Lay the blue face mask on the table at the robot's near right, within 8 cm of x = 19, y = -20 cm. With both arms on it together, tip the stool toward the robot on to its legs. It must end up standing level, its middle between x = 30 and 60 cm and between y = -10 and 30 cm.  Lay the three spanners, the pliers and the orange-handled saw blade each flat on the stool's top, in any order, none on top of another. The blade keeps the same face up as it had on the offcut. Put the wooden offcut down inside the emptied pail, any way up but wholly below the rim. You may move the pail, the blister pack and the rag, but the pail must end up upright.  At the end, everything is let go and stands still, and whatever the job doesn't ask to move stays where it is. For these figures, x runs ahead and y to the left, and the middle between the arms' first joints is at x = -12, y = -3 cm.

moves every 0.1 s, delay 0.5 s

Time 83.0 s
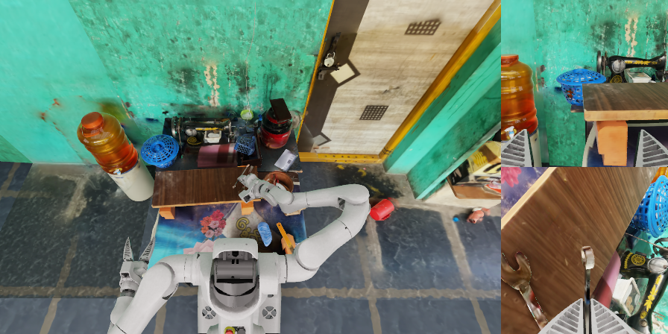C559 R494822419453566559447426540004e608738343 L379829341496522598600500504108e391739226

R497520498501499499496
R497514498
R498512498
R499511499
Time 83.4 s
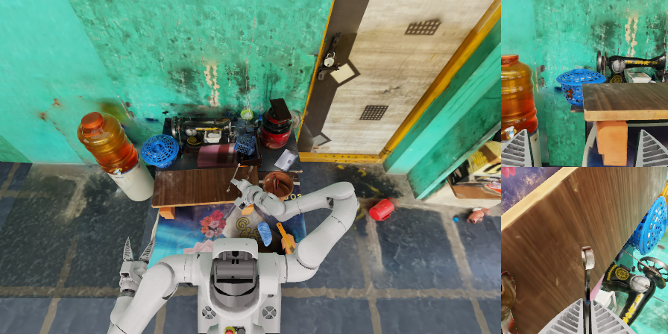C559 R485828419449558564440423522004e603743348 L379829341496522598600500504108e391739226

R499510499
R499508498
R499507498
R499507499
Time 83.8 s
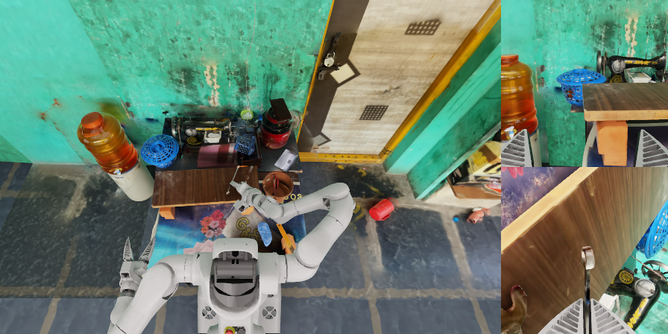C559 R484834419449557564439423520004e600747349 L379829341496522598600500504108e391739226

R500507499
R499506499
R499504499
R499502499
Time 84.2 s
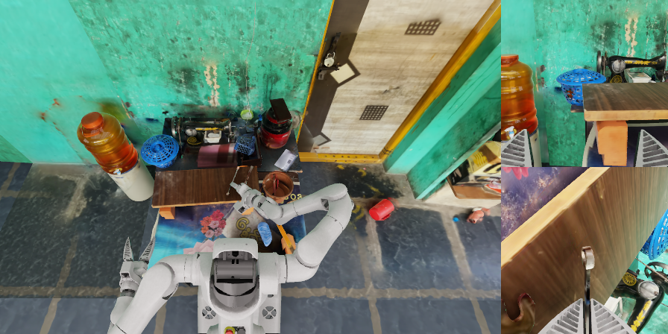C559 R484837419449557564439423520004e600749349 L379829341496522598600500504108e391739226

hold
R499501499
R499501499
R499502498
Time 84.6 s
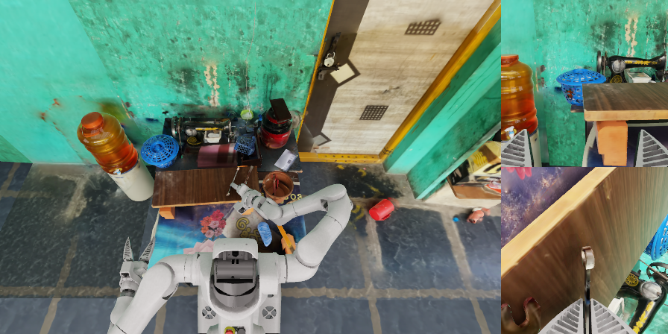C559 R485839419449557564439423520004e599750349 L379829341496522598600500504108e391739226

R499501498
hold
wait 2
R500500500501500500514
R500500500501500500514
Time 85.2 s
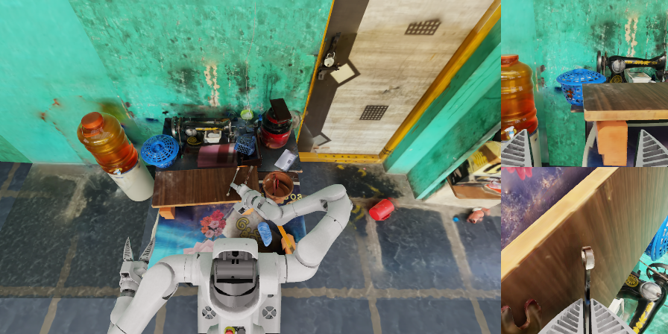C559 R484839418449557564439423520004e599750349 L379829341496522598600500504108e391739226

R501500500500500500511
hold
hold
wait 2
R514487487500499499500
